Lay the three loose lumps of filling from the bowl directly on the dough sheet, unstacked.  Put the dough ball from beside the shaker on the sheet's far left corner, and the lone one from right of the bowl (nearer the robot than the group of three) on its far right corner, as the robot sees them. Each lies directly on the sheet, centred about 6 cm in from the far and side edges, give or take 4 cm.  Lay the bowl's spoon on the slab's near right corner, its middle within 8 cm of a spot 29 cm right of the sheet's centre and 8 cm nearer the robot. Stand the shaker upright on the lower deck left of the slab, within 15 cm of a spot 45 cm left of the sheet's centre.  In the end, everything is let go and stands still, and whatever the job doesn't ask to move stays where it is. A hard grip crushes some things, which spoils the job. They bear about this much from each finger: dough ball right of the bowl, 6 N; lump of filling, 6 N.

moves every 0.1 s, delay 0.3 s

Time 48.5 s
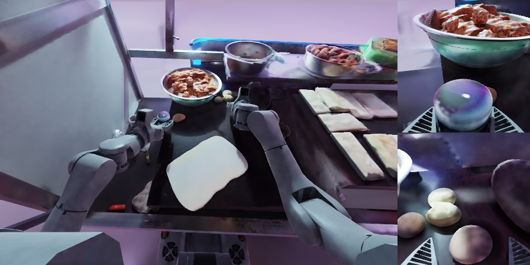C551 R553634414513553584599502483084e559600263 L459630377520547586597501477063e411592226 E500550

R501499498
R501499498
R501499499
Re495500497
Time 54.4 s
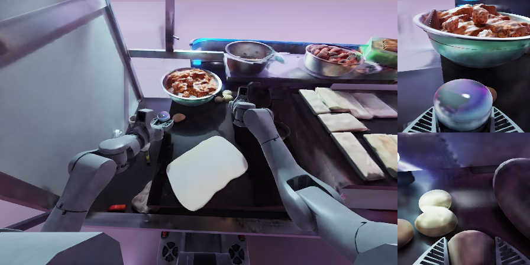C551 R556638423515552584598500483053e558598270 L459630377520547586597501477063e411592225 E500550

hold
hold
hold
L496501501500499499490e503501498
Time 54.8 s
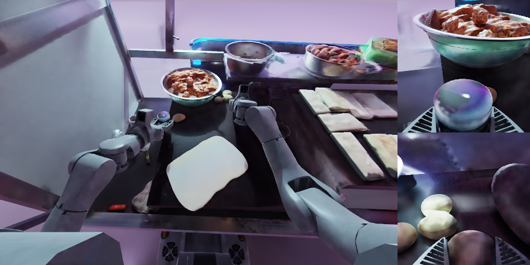C551 R556636422515552584598500483053e558598269 L459630377520547586597501477063e411592225 E500550

L482503504502496497490e509503492
L463509506504492496490e517506483
L446518502505489495490e525507475
L435529491505487495490e533507469
L430542475504487497490e539504464
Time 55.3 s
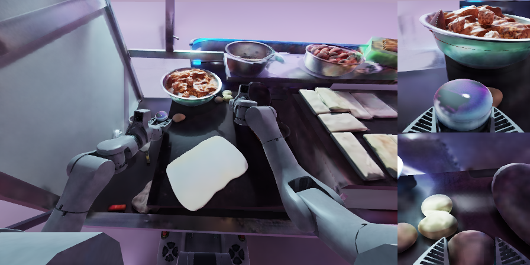C551 R556635422514552584598501483053e558598269 L454631378518545587598499480063e414593223 E500550

L433554457502488499490e543501462
L443564439499490501490e545497462
L459569426496493501490e545493465
L476567420494496501490e542490469
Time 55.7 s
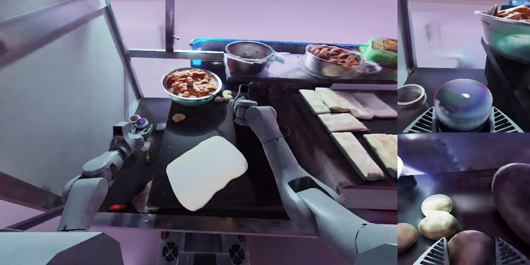C551 R556635422514552584598501483053e558598269 L424645371503538592600496498062e428594209 E500550

L491559423493498501490e537489474
L501546436494499501490e529490481
L505529459496500500490e518493489
L504512483e508497496
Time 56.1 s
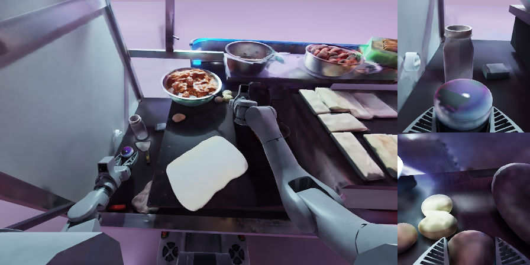C551 R556635422514552584598501483053e558598269 L410670342496545589600500505062e442592197 E500550

L501503496
L500500500
hold
hold
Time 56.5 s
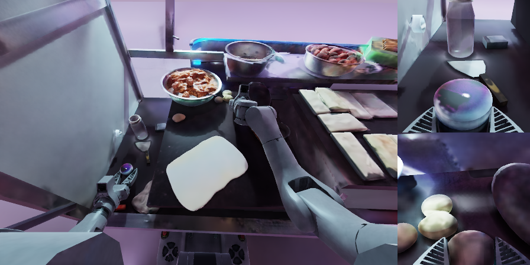C551 R556635422514552584598501483053e559598269 L411677332496548588600500505062e447590193 E500550

hold
R502501499e503501498
R507501496502498500500e512504493
R515501492503495499500e526507484
R519501487504492498500e538508477
R519499480505490497500e548507470
R511497472505486496500e556503463
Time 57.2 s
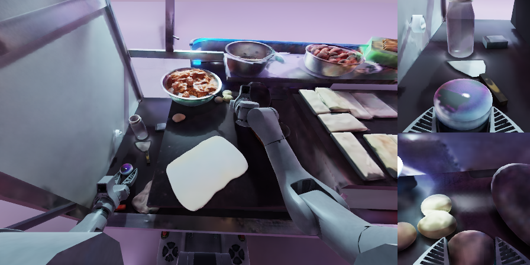C551 R557636420511551585599502486053e564599265 L411677332496548588600500505062e447590193 E500550

R499497463504482496500e562497460
R485498452503478496500e564489458
R471501442501475495500e564480458
R458504431499473496500e561473462
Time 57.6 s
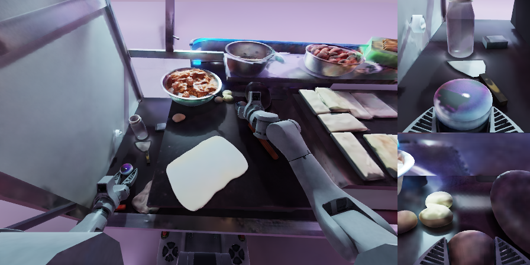C551 R559633410496545589600499505053e583600253 L411677332496548588600500505062e447590193 E500550

R449507422497472497500e556467466
R445511415495472498500e549464472
R448512414493474499500e541464479
R455511421493478499500e532467485
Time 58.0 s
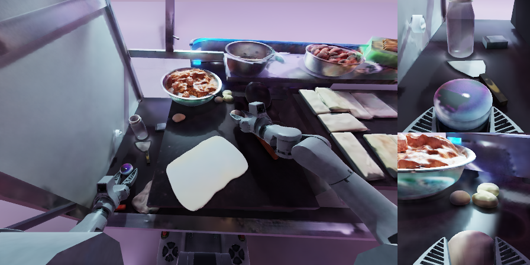C551 R542633385466545582591496540053e605591239 L411677332496548588600500505062e447590193 E500550

R467508437494483500500e523474491
R480505460496490500500e514483495
R492503483499496500500e506492498
R498501495
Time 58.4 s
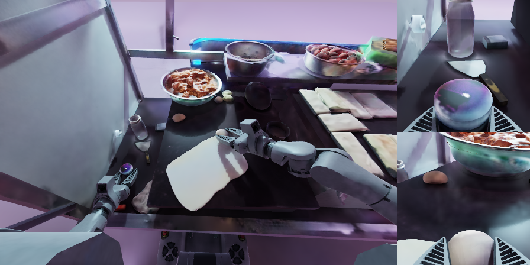C551 R523636356443551564575501566053e618580231 L411677332496548588600500505062e447590193 E500550

R499502498
R500502499
hold
hold
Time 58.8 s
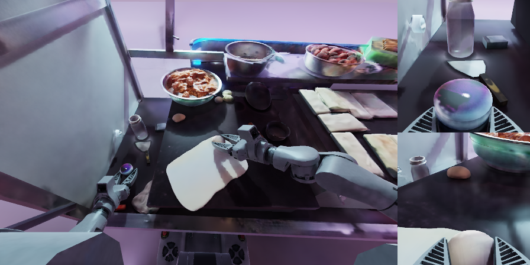C551 R521636352441552562573502569053e620577230 L411677332496548588600500505062e447590193 E500550

hold
hold
hold
R501506501 L501506500
R501512501 L502512501
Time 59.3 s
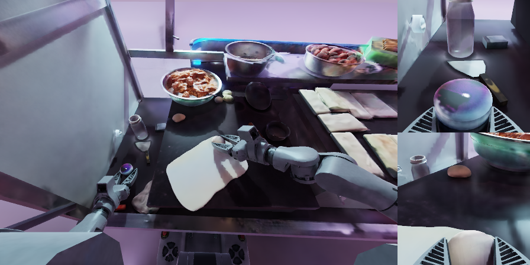C551 R521637351441552561573501569053e620577230 L411677332496548588600500505062e447590194 E500550

R502512502 L501513502
R501507502 L500508502e481499500
R500505502 L500505502e478497498
R499502501500500500528 L500504499500501501527
R499500501500500500528 L500502498500500501527
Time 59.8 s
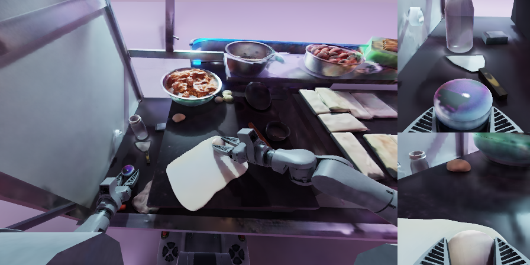C551 R522641352441552561572501569053e619578230 L411681333495547588600500505062e446591195 E500550

R500500500500500500517 L502501500500500500521
L502501500
L502501500
L502501499
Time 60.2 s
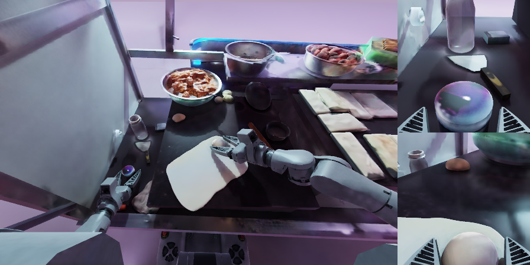C551 R521642352441552561572501569079e619579230 L411682333495547588600501505087e442590194 E500550

L502501500
R502496498 L501496496
R504492495 L501492492
R505489494 L501491488
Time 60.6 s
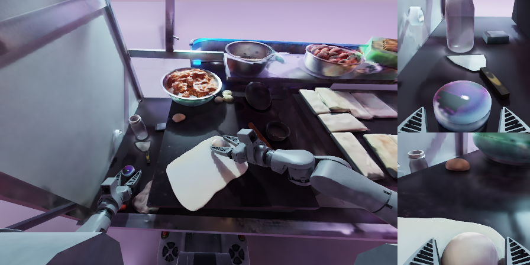C551 R521642352441552561572501569079e619578230 L411682332495547588600501505087e442590194 E500550

R505490493 L501491487e493488485
R505490493 L501491487e490487485
R504493494 L500495489
R504493494 L500494489
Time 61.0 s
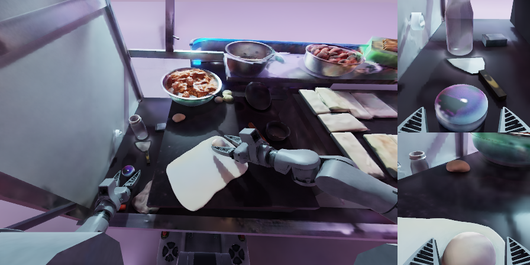C551 R523638350441552561572501569079e621575229 L412677330495547588600501505087e442588191 E500550

R504490495 L501492489
R504489493e503494492 L501491488
R505490492e501496489 L501491487e493487487
R504493490 L500491487e492486487
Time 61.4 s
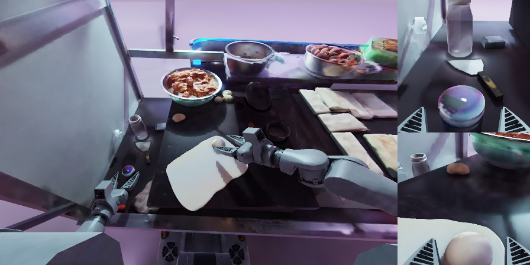C551 R525635348441552562572501569079e624572227 L412674326495547588600501505087e440583186 E500550

R503496492 L500495490
R500500494 L500498495
R499501497e498503497
R499499499
